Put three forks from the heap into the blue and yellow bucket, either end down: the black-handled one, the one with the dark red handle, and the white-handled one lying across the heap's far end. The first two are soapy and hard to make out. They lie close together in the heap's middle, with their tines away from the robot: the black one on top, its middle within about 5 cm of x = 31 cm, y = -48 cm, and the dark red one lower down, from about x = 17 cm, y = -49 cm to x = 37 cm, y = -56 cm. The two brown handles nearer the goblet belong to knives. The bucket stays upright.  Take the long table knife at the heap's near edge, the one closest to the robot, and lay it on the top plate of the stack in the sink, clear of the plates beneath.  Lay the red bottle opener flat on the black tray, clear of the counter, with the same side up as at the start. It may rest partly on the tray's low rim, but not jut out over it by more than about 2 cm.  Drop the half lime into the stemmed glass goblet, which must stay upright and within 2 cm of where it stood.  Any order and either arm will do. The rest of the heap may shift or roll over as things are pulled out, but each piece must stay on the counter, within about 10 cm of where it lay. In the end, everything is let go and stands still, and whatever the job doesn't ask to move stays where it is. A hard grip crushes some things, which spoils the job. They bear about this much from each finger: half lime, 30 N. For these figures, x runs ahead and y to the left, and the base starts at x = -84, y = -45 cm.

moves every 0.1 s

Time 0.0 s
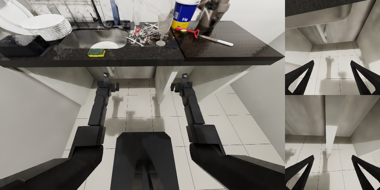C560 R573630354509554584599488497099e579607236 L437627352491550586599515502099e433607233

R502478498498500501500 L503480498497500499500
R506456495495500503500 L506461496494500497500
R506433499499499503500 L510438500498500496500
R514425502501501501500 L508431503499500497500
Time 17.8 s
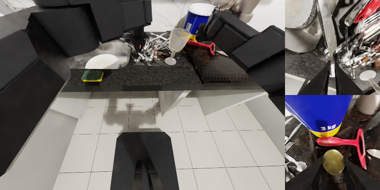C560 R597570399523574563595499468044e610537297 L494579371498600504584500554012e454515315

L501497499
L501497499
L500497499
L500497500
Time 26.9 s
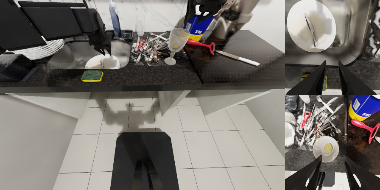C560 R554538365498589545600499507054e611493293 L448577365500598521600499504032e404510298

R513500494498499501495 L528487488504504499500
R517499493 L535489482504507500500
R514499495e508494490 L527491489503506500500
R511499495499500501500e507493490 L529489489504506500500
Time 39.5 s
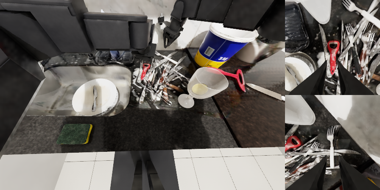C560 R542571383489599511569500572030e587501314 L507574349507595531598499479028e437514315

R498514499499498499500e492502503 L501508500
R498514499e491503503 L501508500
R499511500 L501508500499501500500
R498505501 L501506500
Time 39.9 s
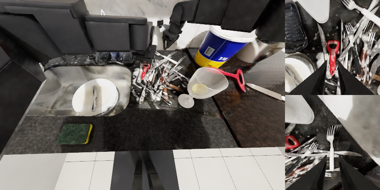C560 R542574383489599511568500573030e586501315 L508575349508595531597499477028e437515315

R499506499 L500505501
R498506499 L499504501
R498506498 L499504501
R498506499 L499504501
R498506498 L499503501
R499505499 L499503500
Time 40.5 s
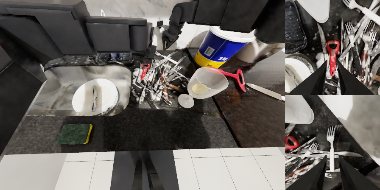C560 R542575383489599510568500573030e586502315 L508576349508595530597499478028e437515315

R500503499
hold
hold
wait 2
R501508498498500498500 L501506501
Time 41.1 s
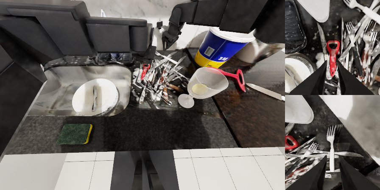C560 R542575383489599510568500573030e585502315 L508576349508595530597499478028e437515315

R502516496497501497500 L502512501
R501523497498501498500 L502520499
R501524498 L503523498
R502519500 L503520498
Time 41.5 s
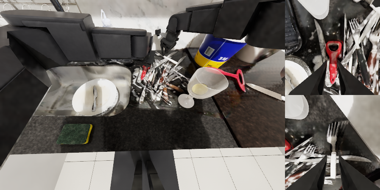C560 R541584381492599507568500573030e584506316 L508584350508595531598499478028e438521315

R502515501 L502516498
R502510502 L502510500
R502507502 L502508499
R502504501 L502507499
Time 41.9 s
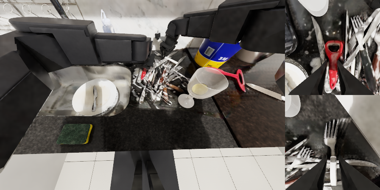C560 R542588382492599508569500573030e583509317 L508586350508595531598499478028e438523315

R501502501 L502507497
R501500501500501500495 L502507497499499501495
R501500501500501500495 L502507496499499501495
R501500500500500500492 L502507496498500500492
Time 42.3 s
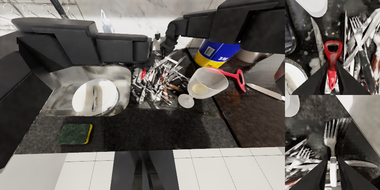C560 R542588382492599508569500573024e583509317 L509586350508594532598500478022e439523316

R501500500500500500492 L500507496498500500492
R501500500500501500492 L499507497498500501492
R501500500500500500492 L498506497498500501492
R500500500500500500493 L498506497498500501493
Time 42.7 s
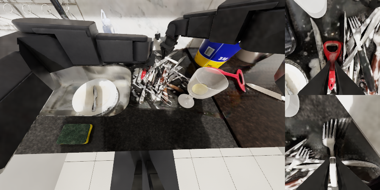C560 R542588382492599508569500573014e583509317 L509586351508594533598499478011e439524316

R501500500500500500494 L498506497499500501495
R500500500500500500495 L499506497499500501495
R501500501500501500495 L499507497498500501495
R500500500500500500506 L499507496
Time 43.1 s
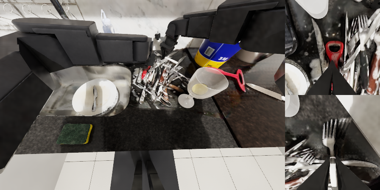C560 R542588382492599508569500573013e583509317 L508586351508594533598500479000e439524316

L499507495
L499506495
L499506496
R500495500 L499502496
R500491500 L499497496
R503480498 L499489496
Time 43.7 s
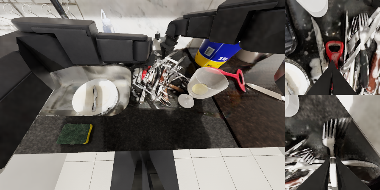C560 R542588382492599507569500573013e583509317 L508586351507595531598499479000e439523316

R506470495502500501500 L498481499
R509458490504499504500e534478485 L497469503
R518448488505500505500e544475480 L498458506503501499500
R512463493504500504500 L498464508505501498500
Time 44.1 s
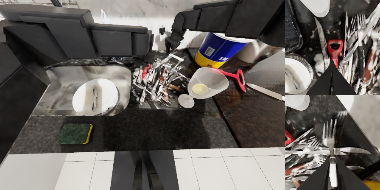C561 R546579373491599509570500571013e590504308 L505581346506596528597501477000e436519313

R501479498503499502500 L499478506504500498500
R495490500 L501490501
R495491500 L502490501
R496491501 L502490501
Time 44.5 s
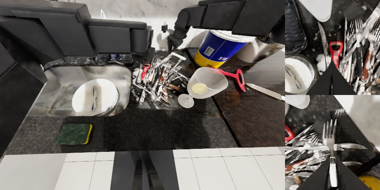C560 R548576376490599509569500572013e595502312 L506579350506595529598501479000e438516315

R496491502 L502491501
R497491501 L501491501
R499492502 L500494501
R499495502 L499495502
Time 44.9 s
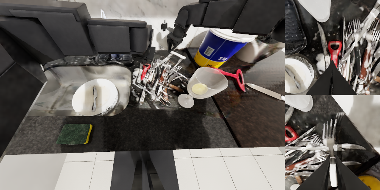C560 R547574377489599510569500573013e595501311 L507577350507595530598500478000e437516315

R501498501 L500496502
L500497501
hold
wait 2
L502504500496500501529
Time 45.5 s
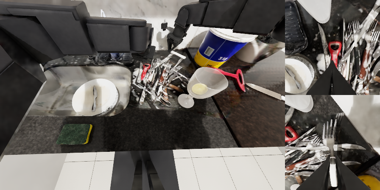C560 R547574377489599510569500573013e595501311 L507577350507595529598500478004e437515315

L504508499492501502529
L505511502491500503520
L507511502490499504500
L506515502494499503500
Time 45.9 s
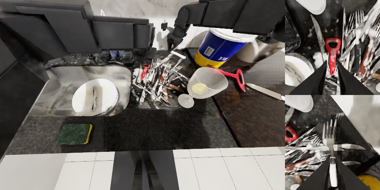C560 R547574377489599510569500573013e595501311 L508580348505598517597499477027e440515316

L502516505
L500517502
L500519499
L500517500
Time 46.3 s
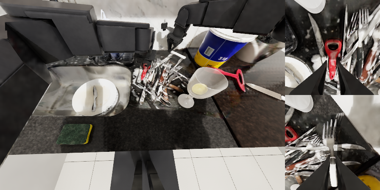C560 R547574377489599510569500573013e595501311 L509583349504599516598499478027e441516316

L501515500
L501513500
L501514499
L502514499
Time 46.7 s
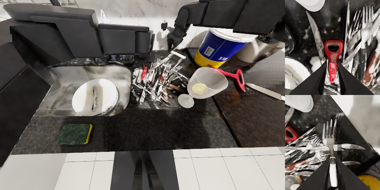C560 R547574377489599510569500573013e595501311 L508586350504599516598499478027e441518316

L501513499
L502511499
L502508500
L502508500
L502508500
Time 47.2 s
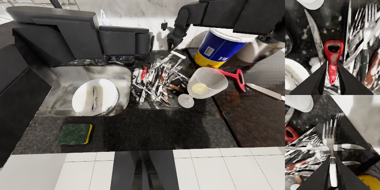C560 R547574377489599510569500573013e595501311 L508587350504599516598499478027e441519316

L502508499
L501508498
L500508497
L500507497
L500507497
L500507497
L500507497
L499507497
L499507497
L499507497
L500502496
L501496496
L502497497
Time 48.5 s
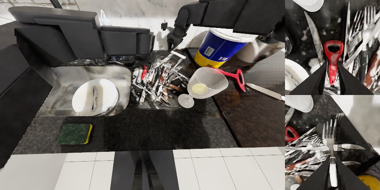C560 R547574377489599510569500573013e595501311 L509587350504599516598500478027e442519317

L503498497
L502501498
L502504498
L502505498
L501506497
L501507497
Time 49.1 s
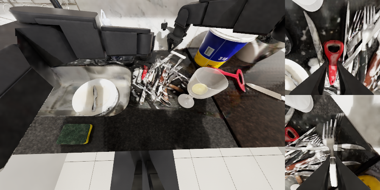C560 R547574377489599510569500573013e595501311 L509587350504599517598500479027e443519317

L500507496
L500507496
L500507496
L500507496
L500507496
L500507496
L500507496
L500507496
L500507496
L500507496
L500507496
L500507496
L500507496
L500507499
L499507501
L499507503
L497507504
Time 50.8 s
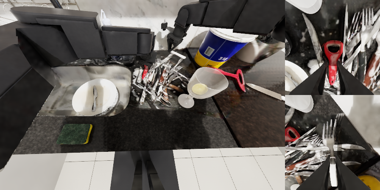C560 R547574377489599510569500573013e595501311 L510587351505599516597499477027e443519317

L497502504
L496498504
L496493503
L496488502
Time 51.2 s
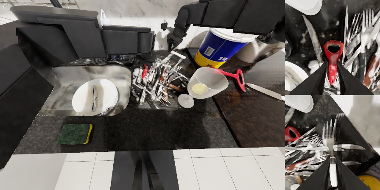C560 R547574377489599510569500573013e595501311 L510587352504599515597499478028e443519317

L497488500
L499490497
L500490494
L502490495
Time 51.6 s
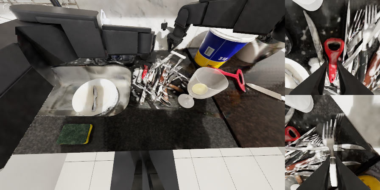C560 R547574377489599510569500573013e595501311 L509586350503599515598500478028e443519317

L501490498
L500491501
L500491501
L500491501
L500491501
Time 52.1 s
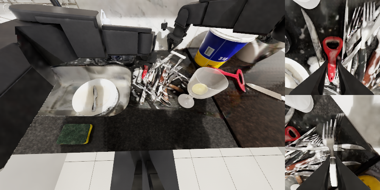C560 R547574377489599510569500573013e595501311 L510586349503599514597500478028e443518317

L499491502
L498494502
L498498501
hold
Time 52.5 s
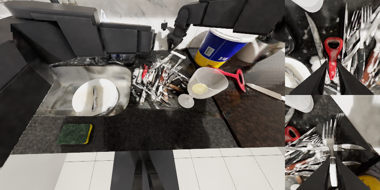C560 R547574377489599510569500573013e595501311 L509585350503599516597500478028e443517317

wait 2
L502500501
L503500501
L503502502
L502504501
L501506501
L501509501
L501510501
L501512500
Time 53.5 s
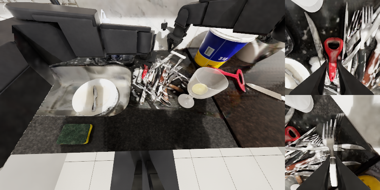C560 R547574377489599510569500573013e595501311 L509586350504599516597500478028e443518317

L501512500
L501510500
L502508501
L502506501
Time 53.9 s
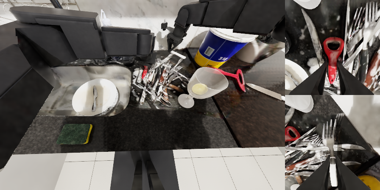C560 R547574377489599510569500573013e595501311 L509587350504599515598500478028e443519317

L502505501
L502505500
L502505500
L502505501
L502504500
